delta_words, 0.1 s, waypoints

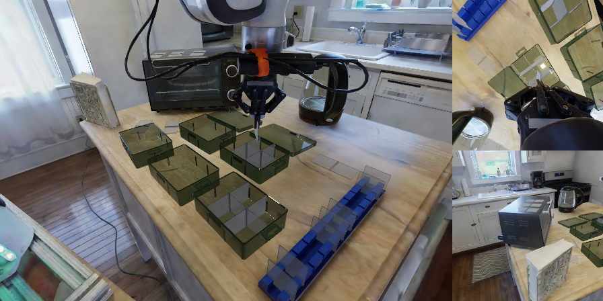R 67 265 535, -3 100 0, -100 -3 -6, 2. Camera 384, -2 54 84, 100 4 0

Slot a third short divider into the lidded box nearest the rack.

R left 11 down 1 away 9 ccw 13 tipright 1 close 2
